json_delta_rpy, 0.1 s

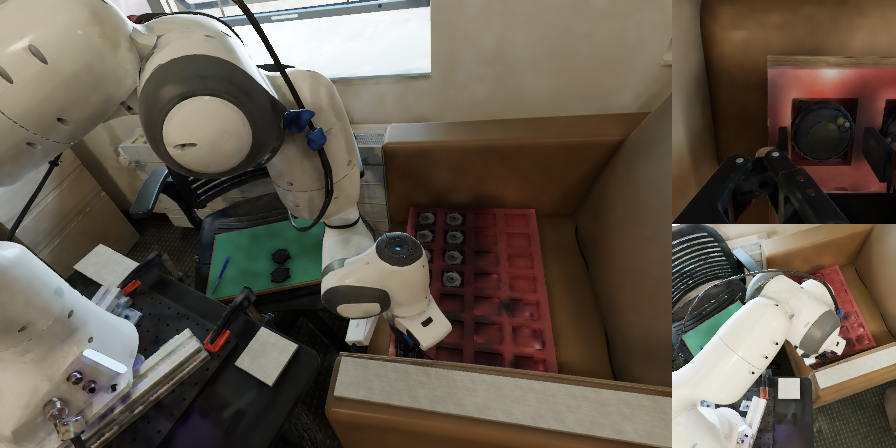R 359 -348 -263, 0 0 -100, 95 32 0, 57. Camera 21 -546 545, 52 48 -71, 52 -83 -19

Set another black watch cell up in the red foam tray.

{"arm": {"position": {"x": 2.7, "y": 13.3, "z": 13.0}, "rotation": {"roll": 0.2, "pitch": 0.1, "yaw": -1.3}, "grip": 0.79}}
